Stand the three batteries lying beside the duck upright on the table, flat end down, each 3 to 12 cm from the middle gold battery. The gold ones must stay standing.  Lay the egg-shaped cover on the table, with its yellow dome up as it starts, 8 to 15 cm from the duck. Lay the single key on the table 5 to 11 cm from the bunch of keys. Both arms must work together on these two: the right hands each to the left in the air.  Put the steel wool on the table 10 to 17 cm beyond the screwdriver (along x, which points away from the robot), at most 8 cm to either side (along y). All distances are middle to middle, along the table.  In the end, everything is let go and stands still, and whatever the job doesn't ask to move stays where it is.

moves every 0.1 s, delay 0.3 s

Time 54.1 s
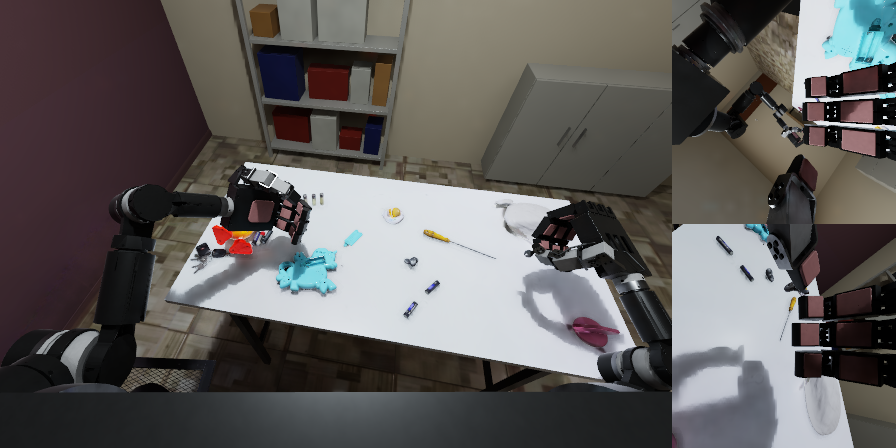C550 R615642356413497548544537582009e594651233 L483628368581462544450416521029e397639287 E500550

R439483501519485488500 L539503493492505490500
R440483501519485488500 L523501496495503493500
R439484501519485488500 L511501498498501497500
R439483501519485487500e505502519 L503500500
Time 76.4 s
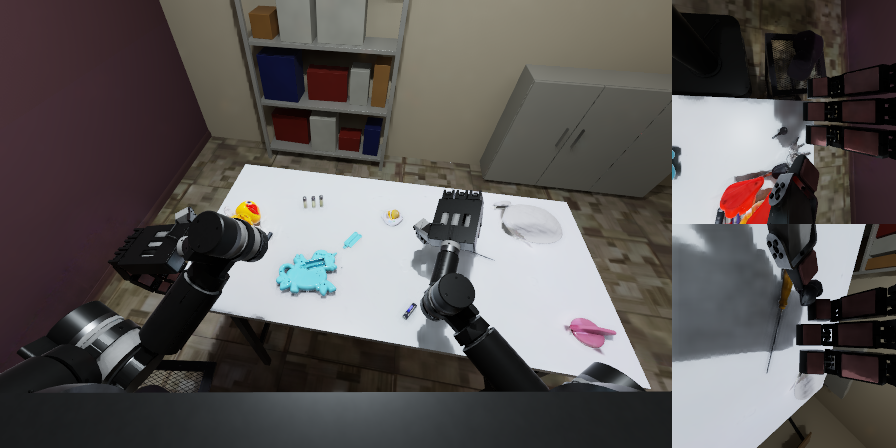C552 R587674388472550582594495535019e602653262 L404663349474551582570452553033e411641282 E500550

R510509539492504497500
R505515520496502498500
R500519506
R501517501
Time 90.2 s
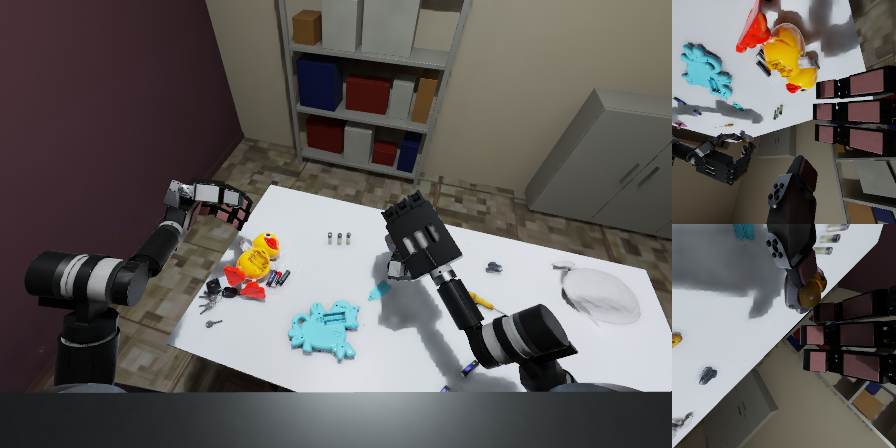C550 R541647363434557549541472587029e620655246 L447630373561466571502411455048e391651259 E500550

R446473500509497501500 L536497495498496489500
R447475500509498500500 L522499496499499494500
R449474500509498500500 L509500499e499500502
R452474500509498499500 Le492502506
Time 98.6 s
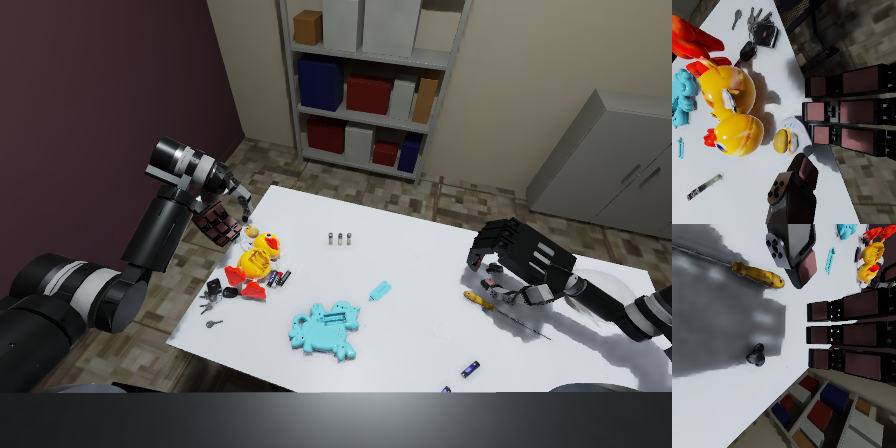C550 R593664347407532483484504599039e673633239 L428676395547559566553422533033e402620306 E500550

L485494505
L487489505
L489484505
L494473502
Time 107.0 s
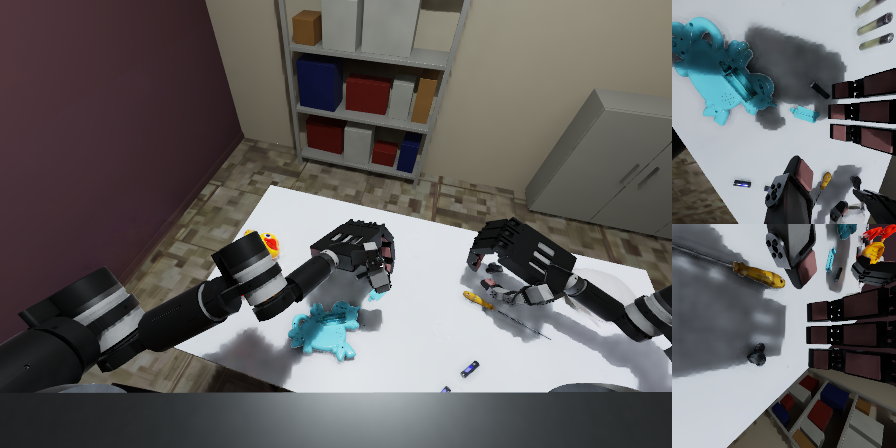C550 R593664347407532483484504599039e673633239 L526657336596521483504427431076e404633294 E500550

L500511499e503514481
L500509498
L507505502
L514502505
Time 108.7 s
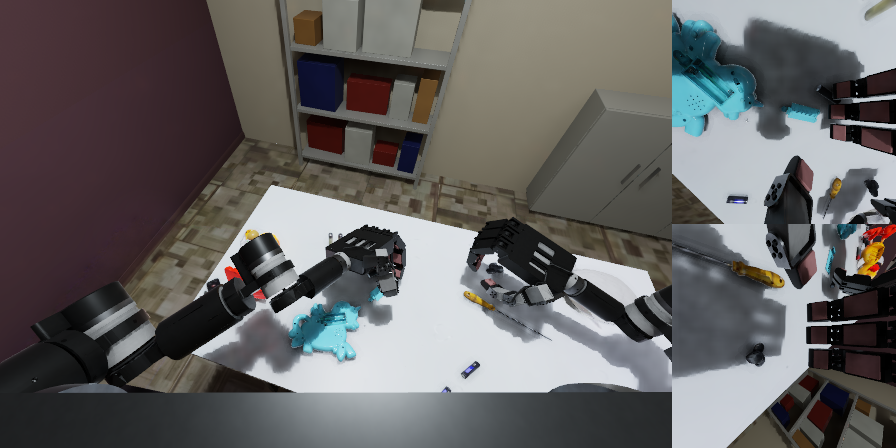C550 R593664347407532483484504599039e673633239 L534666339595522476500428431076e410636289 E500550

L492497494e497510487
L496500496
hold
hold
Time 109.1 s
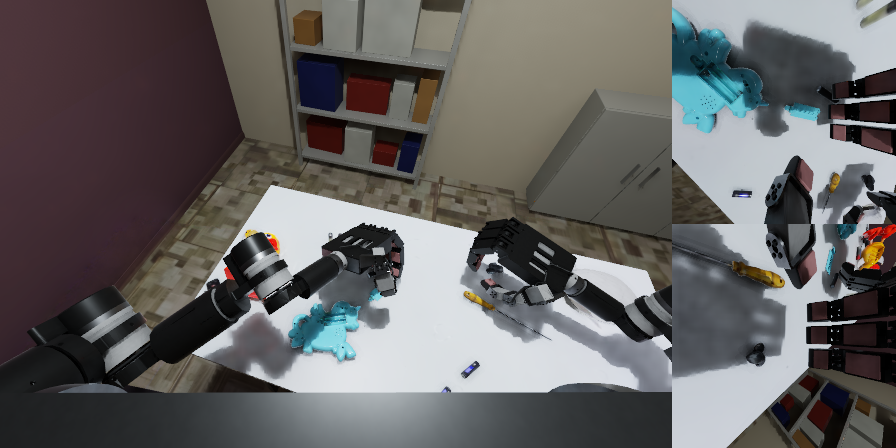C550 R593664347407532483484504599039e673633239 L532663337595521477499428431076e409638287 E500550

hold
L499505498
L498509497
L499509498
L500509500
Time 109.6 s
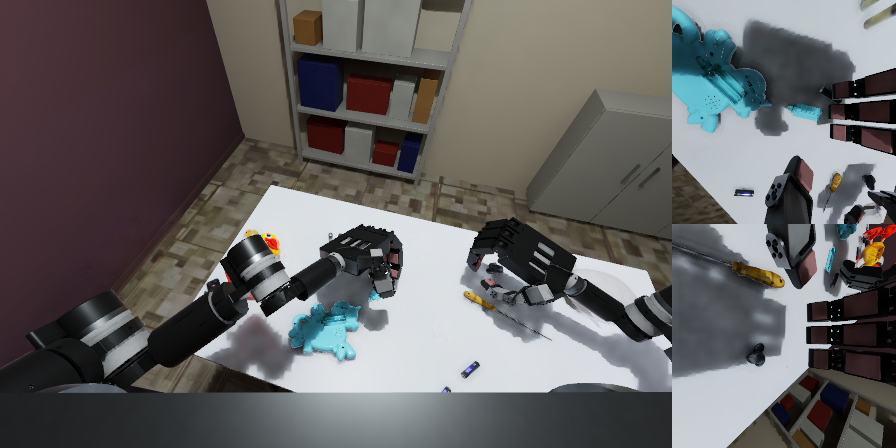C550 R593664347407532483484504599039e673633239 L531663336595521477500428431076e408639286 E500550

L511505506500501500500
L523502511
L532500516500501500500
L539499518500502500500
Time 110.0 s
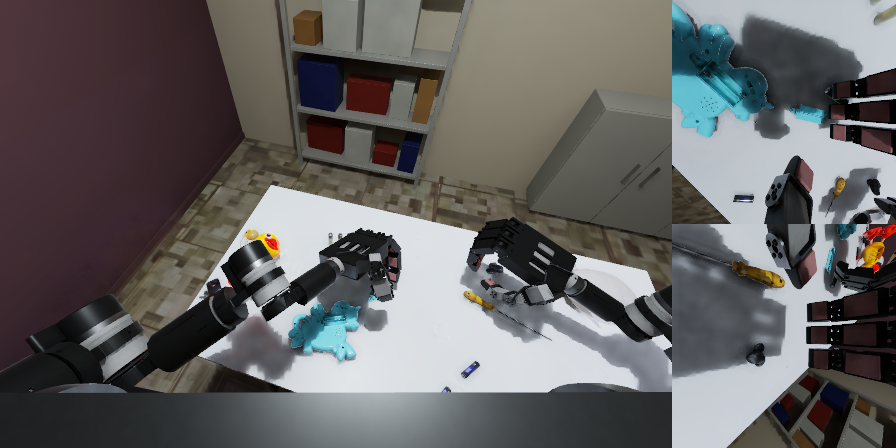C550 R593664347407532483484504599039e673633239 L532667337595521477499428431076e409639285 E500550

L530499514
L520499510
L510500505
L502499500
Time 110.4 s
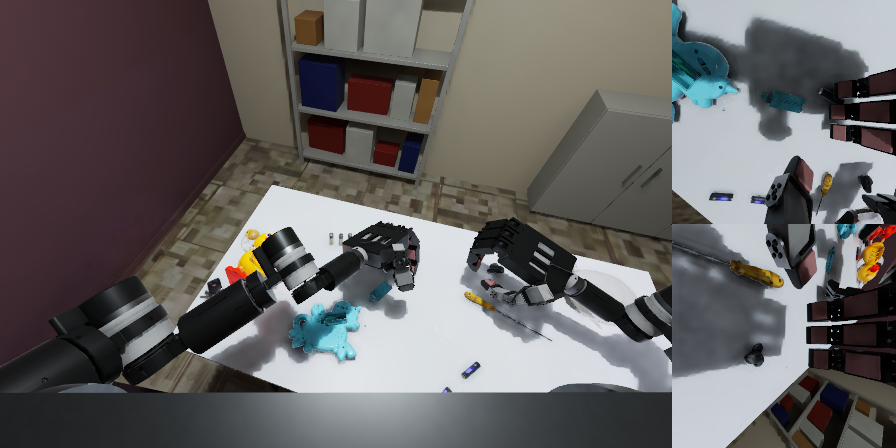C550 R593664347407532484484504599039e673633239 L546667343595521475498427431076e420632290 E500550

L500500500
hold
hold
hold
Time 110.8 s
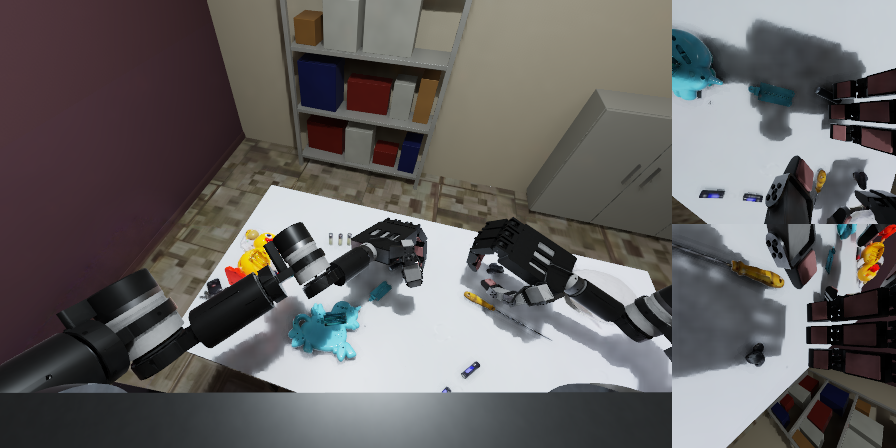C550 R593664347407532483484504599039e673634240 L549667345594521475498428431076e425629291 E500550

hold
R490501503500499500500 L500492500
R481503507500498500500 L500484500
R465504513500496500500 L488477498501499502500
R453506518500495500500 L475473495501498503500
R449505519500495501500 L458484492501496505500
R448505519500495501500 L445496490502494507500
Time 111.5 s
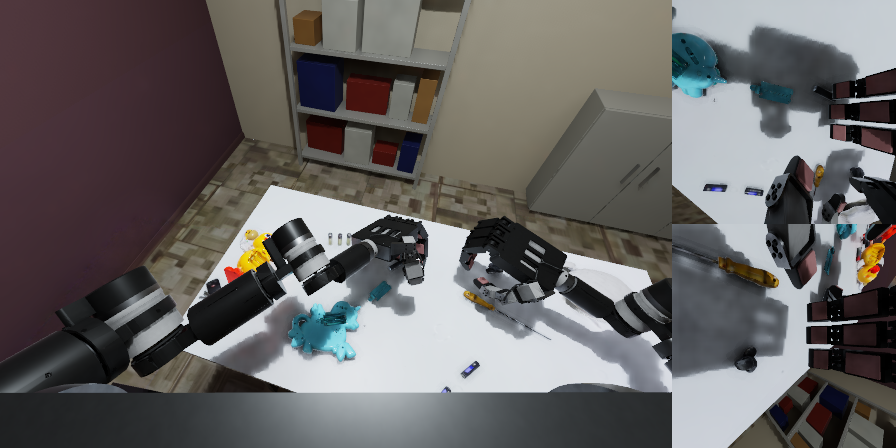C550 R587666349407533481482504598039e670635244 L548662345594522475499428431076e423629292 E500550

R448505520500495500500 L443498490503493506500
R448505519500494500500 L442499489502493506500
R453505517500495500500 L442499488502494507500
R458504516500496500500 L443499489502494507500
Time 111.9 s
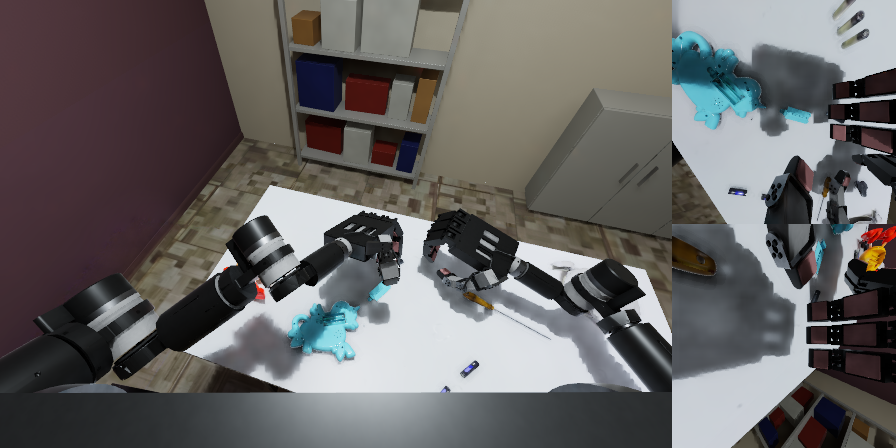C550 R565669358409532474474505596039e658641258 L529656341593531483510430429076e412633291 E500550

R470503511500497500500 L443499489502494507500
R482501506 L443498489503494507500
R492501503 L453506491502495505500
R498500501 L464514493501496504500
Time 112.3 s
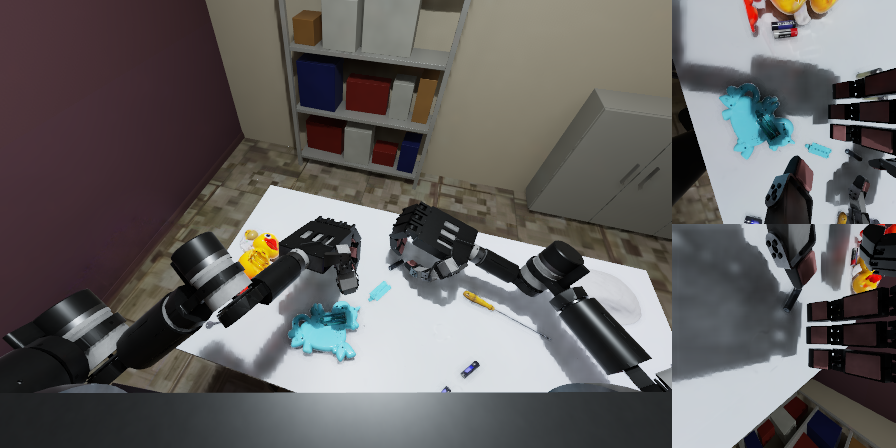C550 R546671365411532468468505594039e645643271 L503655336591542493525434429076e399639287 E500550

L481510497500497502500
L497503500e499504494
hold
hold
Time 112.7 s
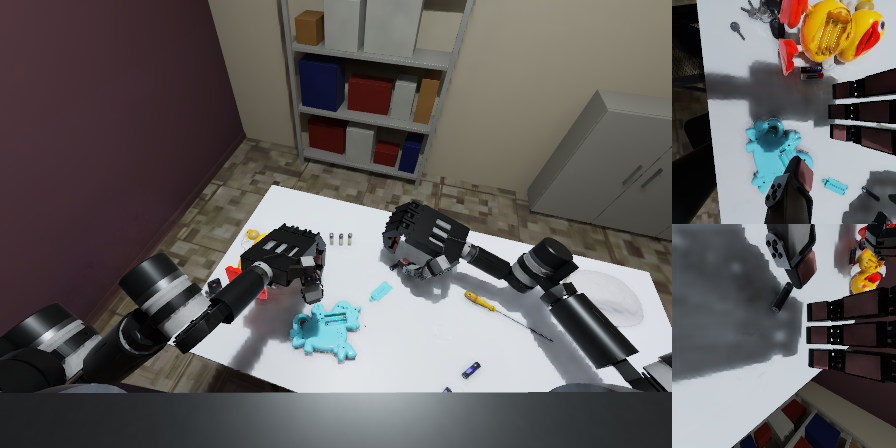C551 R543671364411532468468505594039e641643271 L484658330587548500534438429076e387642282 E500550

hold
hold
R502509501500498500500
R505517502
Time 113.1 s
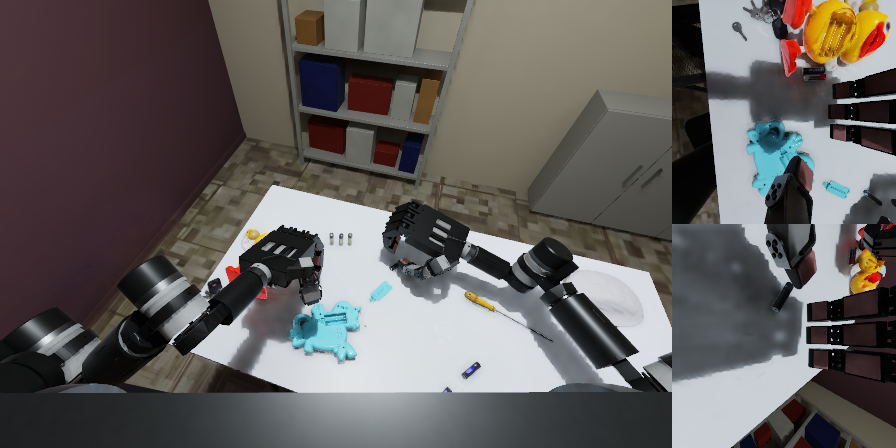C551 R543671364411532468468505594039e641643271 L483659330587549500535438430076e387643281 E500550

R504518503
R503518502500499500500
R501513501
R500509502
R500505501
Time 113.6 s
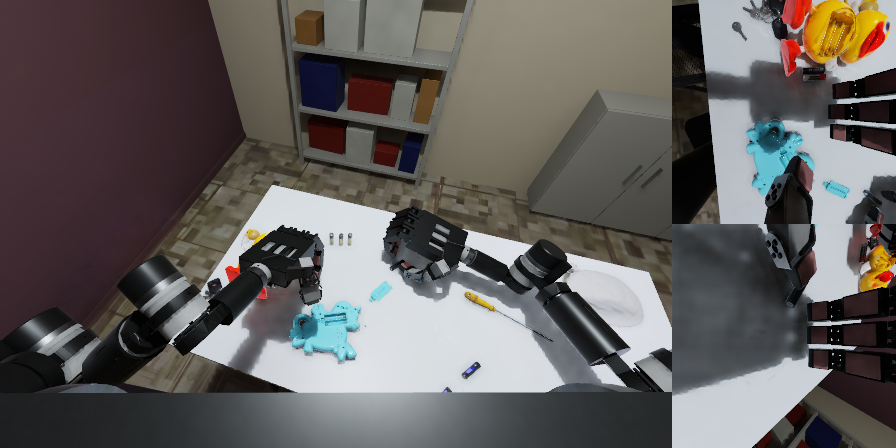C550 R545678367412533465465505594039e639643275 L484659332587549501535438430076e388643282 E500550

hold
hold
hold
R500501500
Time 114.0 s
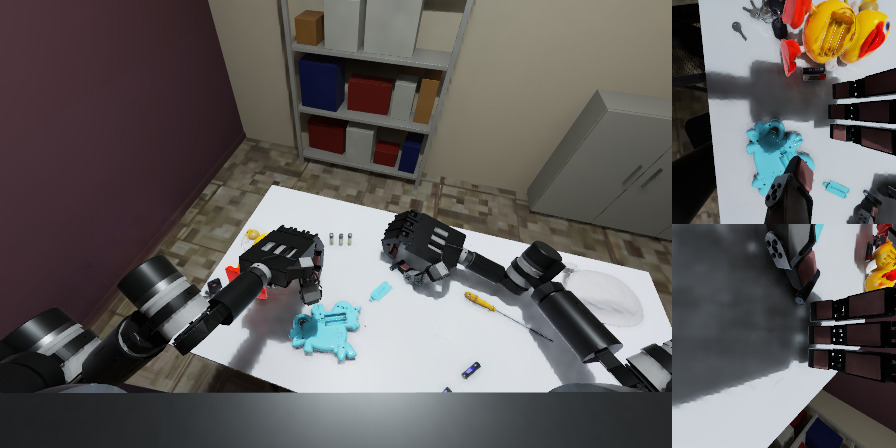C550 R545681367412532465464505593039e637643277 L484659332587549501535438430076e388643282 E500550

R500502500
R500501499500500500477
R500500500500500500477
hold
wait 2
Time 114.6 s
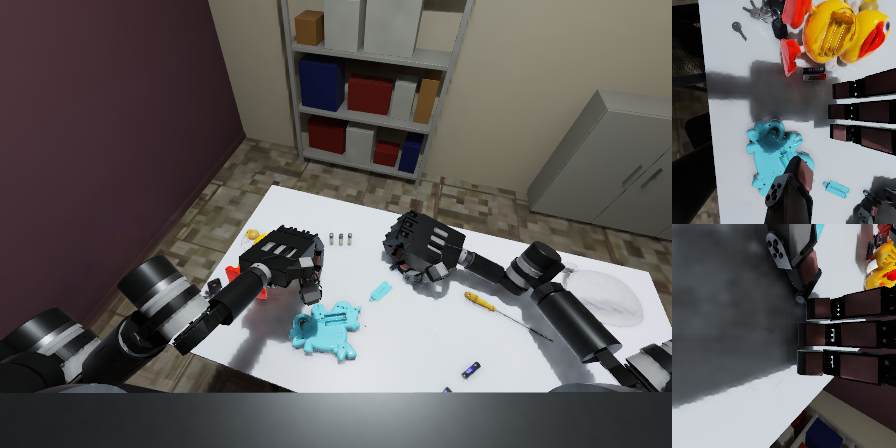C550 R545682367412533465465505593016e637643277 L484659332587549501535438430076e388643282 E500550

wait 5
R500490500
R499480500501499500500
R495484501510494496500
R490489502517490493500
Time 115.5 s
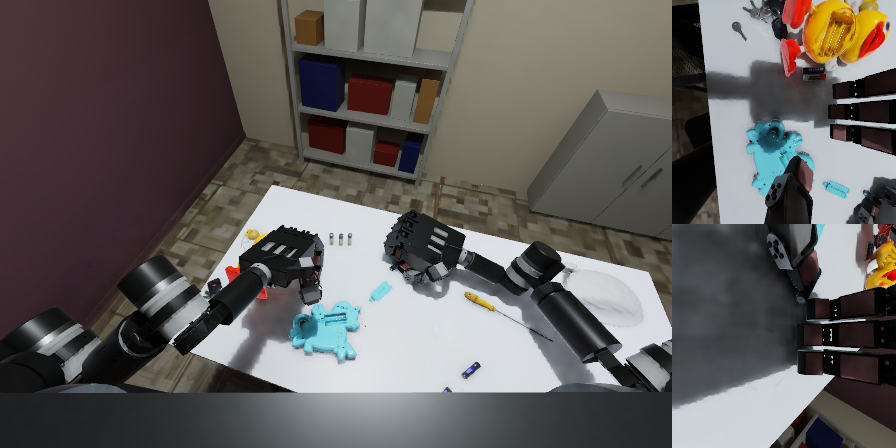C550 R545681367412532465464505593016e637643277 L484659332587549501535438430076e388643282 E500550

R487491503519488492500
R486493503521486491500
R486492504521486491500
R487493505521487490500
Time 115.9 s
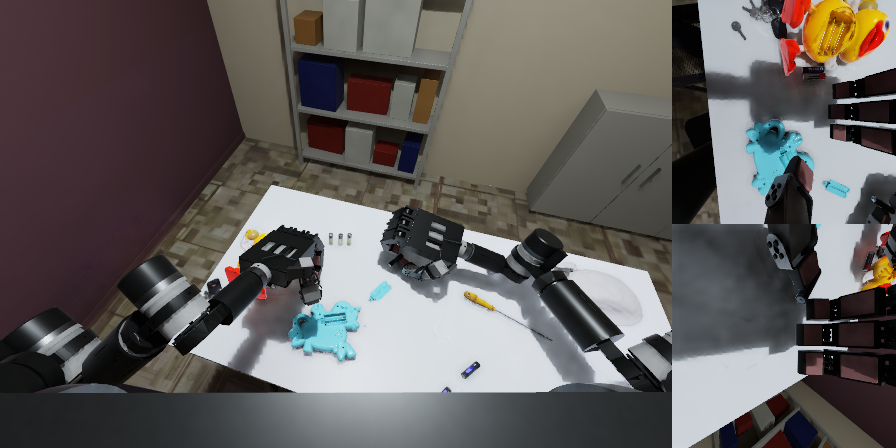C550 R542675368419546463454491588016e637640282 L484659332587549501535438430076e388643282 E500550

R488494506521488489500
R489495506521489489500
R489495507521489488500
R490495508521490488500
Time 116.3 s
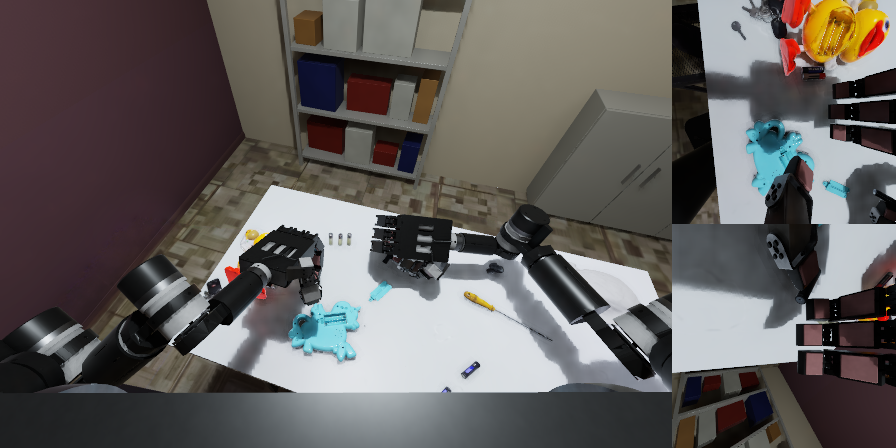C550 R536672369436569467434473570016e633634293 L484659332587549501535438430076e388643282 E500550

R491495509522491488500
R492497510522491486500
R493497510522491486500
R493496510522492487500e490498505
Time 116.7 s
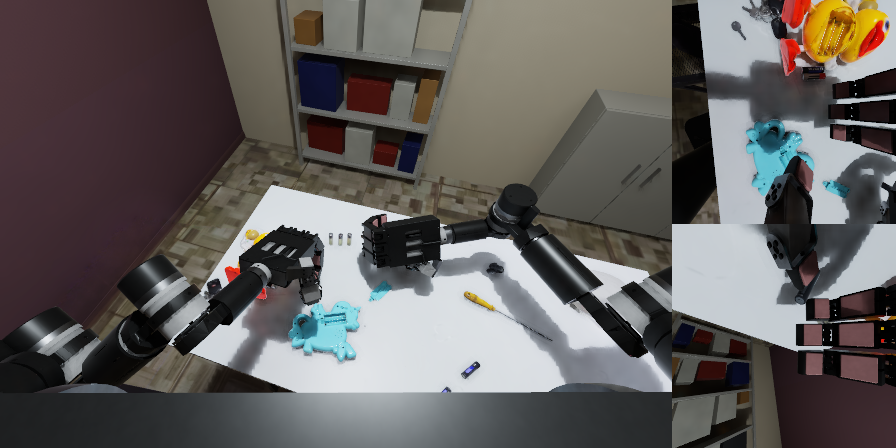C550 R532670373455588485419466548016e631628300 L484659332587549501535438430076e388643282 E500550

R493497510521492487500e487501502
R491497510521492488500
R494506510514495491500
R497514509508497495500
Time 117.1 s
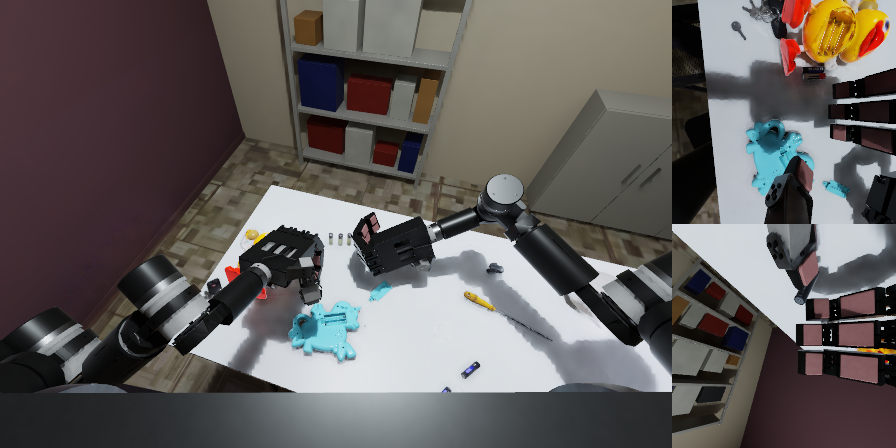C550 R529669378475596513407473525016e628625304 L484659332587549501535438430076e388643282 E500550

R499515508504498498500e483505498
R500515505e482506496
R498512502
R499509500
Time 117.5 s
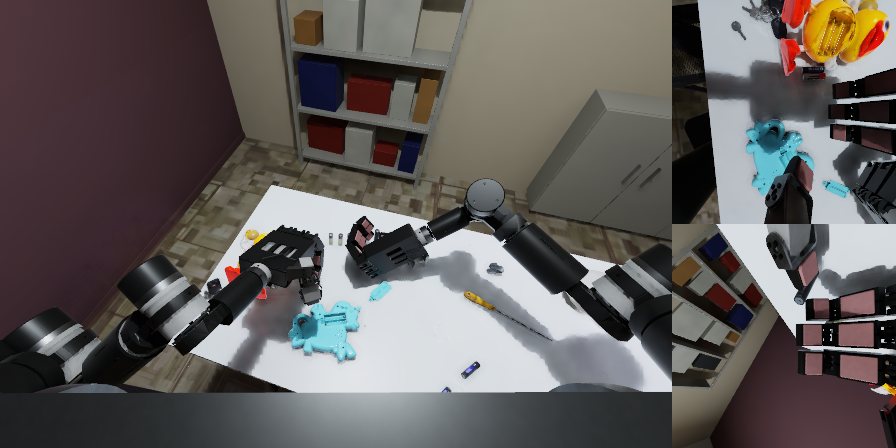C550 R527672382485594531403480513016e624624306 L484659332587549501535438430076e388643282 E500550

R500504499
hold
hold
hold
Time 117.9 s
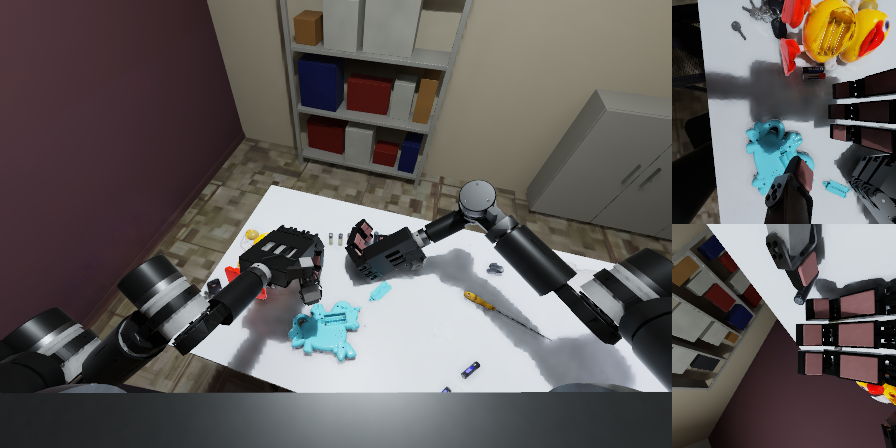C550 R527676383485594531403480513016e620626305 L484659332587549501535438430076e387643282 E500550

R500501500500500500516 L490502496501502500500
R500501500500500500516 L481503493501504500500
L475508493500504501500
R500500499 L472512493500504501500
R501499495e497508493 L481518497
R501498492e498510490 L490522501e486507481
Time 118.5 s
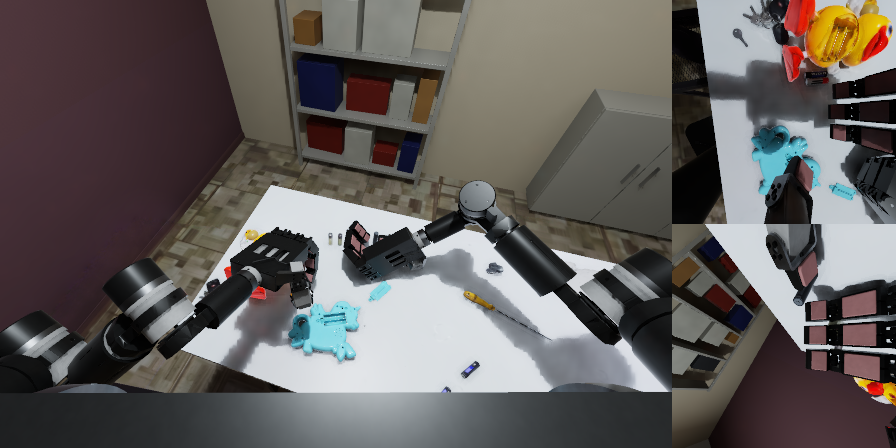C550 R527677383485594531403480513032e620626304 L479660330587549497532439428076e381644280 E500550

R500490487 L495517500e494507483
R502483483 L498512499
R511471482499501501506 L500509500
R519461482498502502506 L500508500
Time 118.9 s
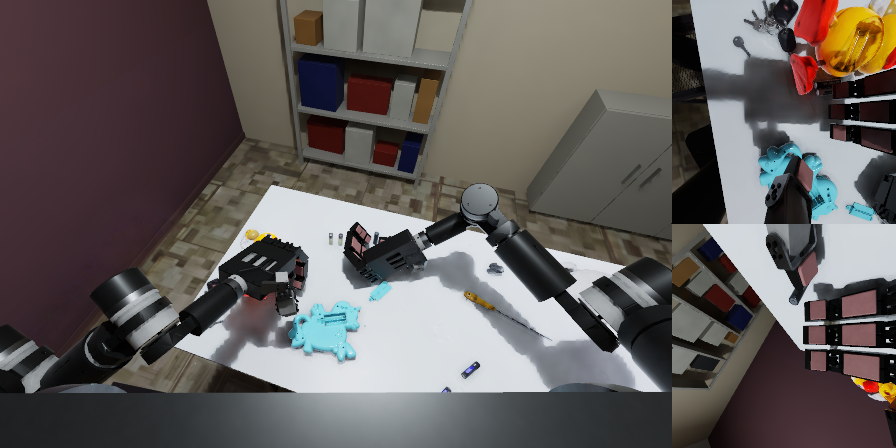C550 R527675380485594530403480513031e620628302 L472667329587549495530439427076e371645275 E500550

R526476485491507507495 L506503503499494498500
R532493487484511513495 L512499506499488496500
R535500486482513514500 L519497508499485494500e542514478
R535502486481514514500e520517467 L522496510499482493500e549513477
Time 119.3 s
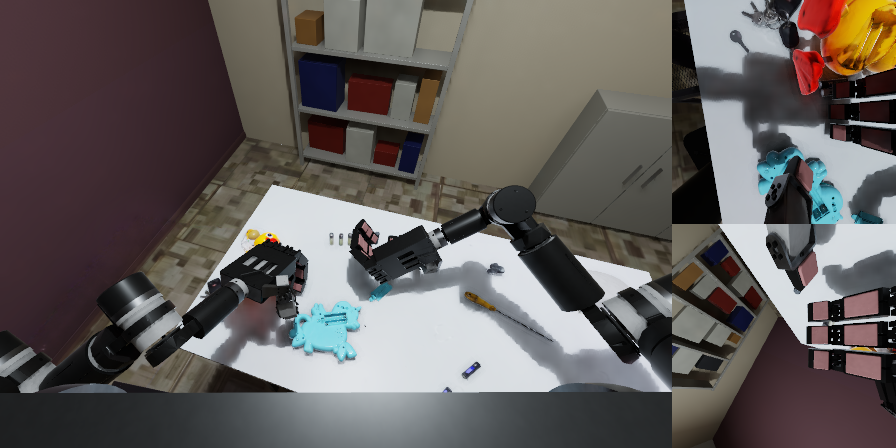C551 R532663370483595526404478518034e629631294 L472670328587548496531439427076e371647270 E500550

R535502486481513515500 L523496509498485493500
R534502486481513514500 L525496508499488493500
R535503486481514514500 L529496511499488492500
R535503486481514514500 L533495512499490491500
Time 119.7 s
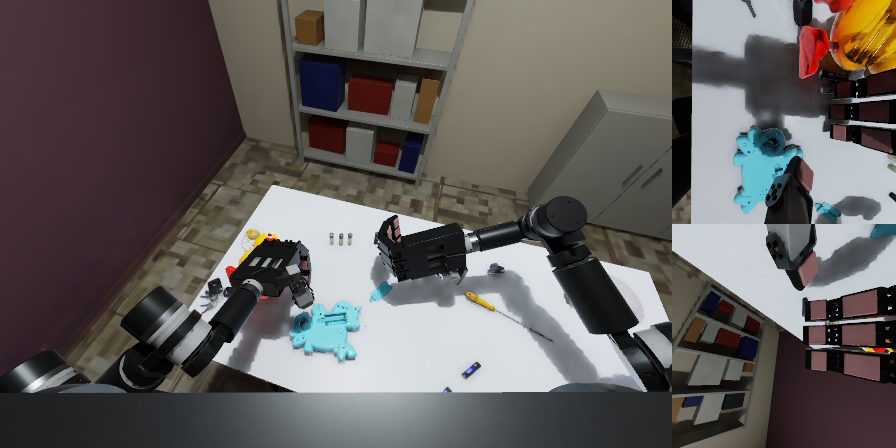C551 R547662364464593504417467544032e639637281 L480668332590540518542434437076e388651263 E500550

R535503485481514514500 L538494514499490490500
R535502485481514514500 L542494515499491489500
R535503485481513514505 L544494513500494490500
R534503486481513514505 L544494512500496491500
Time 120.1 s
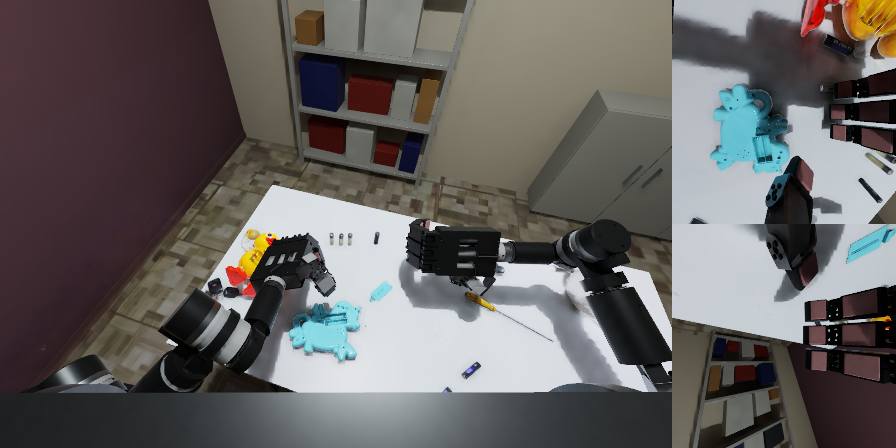C551 R562662357443581487437468571032e647642266 L493666338590528534543427446076e405650260 E500550

R534503485481514515500 L536495508500498493500
R535502485481514514500 L525498504500499496500
R534503485481513513500e518494465 L512499502
R532503486482512513500e517493466 L503500500e497498512
